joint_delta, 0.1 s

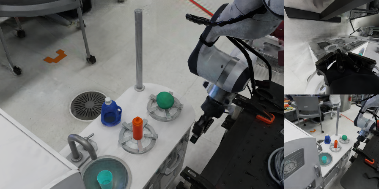R joints -18 76 -8 -94 69 135 -87, 453 -120 3, 6 58 -81, -4 82 58, 0. Camera 257 404 814, 43 -52 -74, -77 -64 0

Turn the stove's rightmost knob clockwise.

R493558504575505501511499
